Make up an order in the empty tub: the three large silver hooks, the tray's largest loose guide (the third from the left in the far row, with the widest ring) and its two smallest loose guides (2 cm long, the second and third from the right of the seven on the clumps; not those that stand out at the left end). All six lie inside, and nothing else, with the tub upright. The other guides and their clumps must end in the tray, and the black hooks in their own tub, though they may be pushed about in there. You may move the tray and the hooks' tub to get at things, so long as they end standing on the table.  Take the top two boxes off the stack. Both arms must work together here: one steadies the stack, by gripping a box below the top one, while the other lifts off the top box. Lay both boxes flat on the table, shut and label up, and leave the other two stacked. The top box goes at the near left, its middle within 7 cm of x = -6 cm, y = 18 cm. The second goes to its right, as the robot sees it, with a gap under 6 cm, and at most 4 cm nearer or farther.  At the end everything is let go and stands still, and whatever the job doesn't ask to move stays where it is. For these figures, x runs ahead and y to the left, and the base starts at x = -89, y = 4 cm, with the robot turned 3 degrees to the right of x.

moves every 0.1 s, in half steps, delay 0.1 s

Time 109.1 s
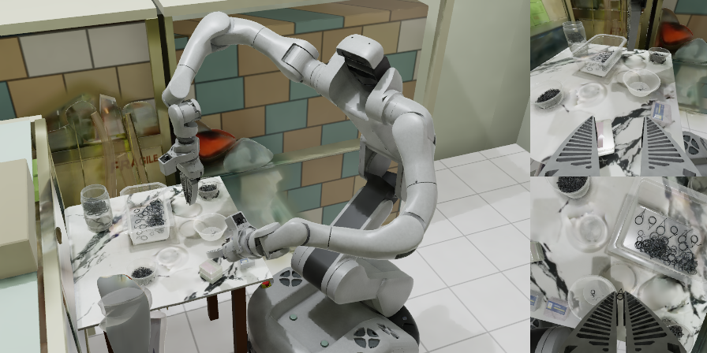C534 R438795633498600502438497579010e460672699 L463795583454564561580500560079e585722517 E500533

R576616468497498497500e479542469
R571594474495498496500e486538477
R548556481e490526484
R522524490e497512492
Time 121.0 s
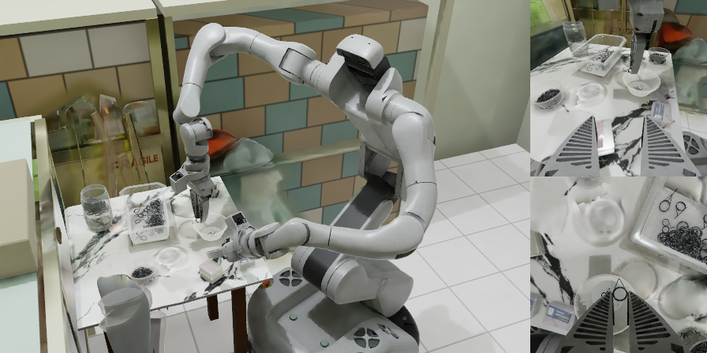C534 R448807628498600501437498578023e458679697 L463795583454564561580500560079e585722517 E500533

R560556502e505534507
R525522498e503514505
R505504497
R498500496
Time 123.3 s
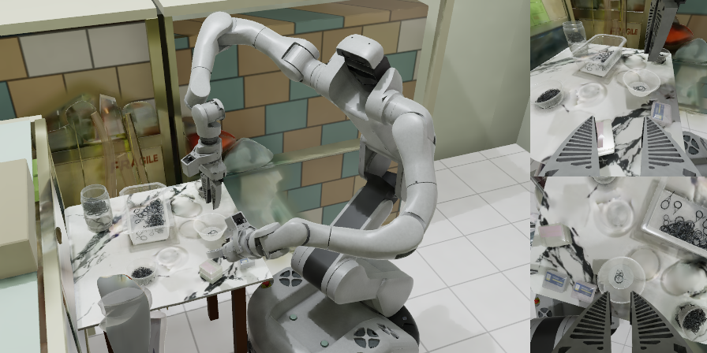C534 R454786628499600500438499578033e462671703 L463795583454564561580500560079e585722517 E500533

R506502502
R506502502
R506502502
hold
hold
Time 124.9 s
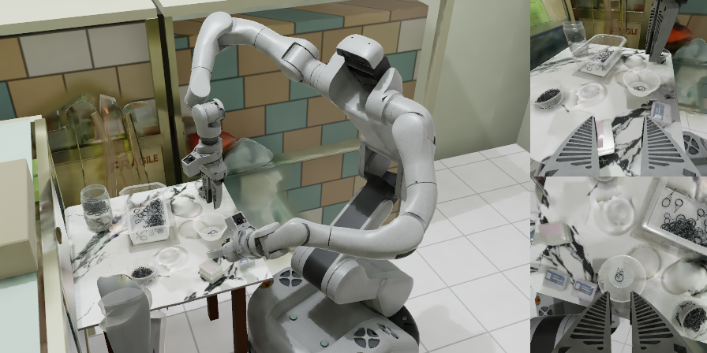C534 R455786628500600500438499578033e462671703 L463795583454564561580500560079e585722517 E500533

done
